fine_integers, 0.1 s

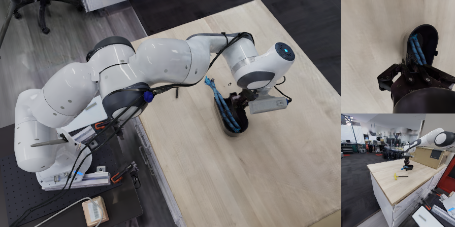R 691 -78 49, -16 3 -99, -97 17 16, 27. Camera 250 -436 1014, 16 41 -90, 93 -38 0
69100,-7831,4865,19538,-23176,-1920,2684

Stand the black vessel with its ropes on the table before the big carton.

69691,-8302,4884,19936,-23049,-1569,2717
